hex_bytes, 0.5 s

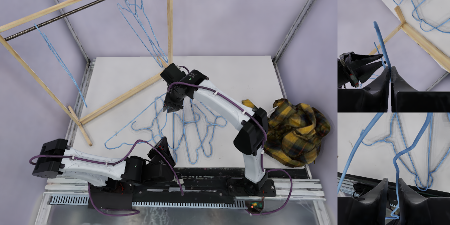R -32 764 449, -33 90 28, 92 38 -14, 17. L -42 792 312, 42 48 77, -69 72 -7, 3. Camera 962, -3 87 49, 100 3 0

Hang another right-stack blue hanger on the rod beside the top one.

7FD80577C800800800CCA7FF803802800800800FFF
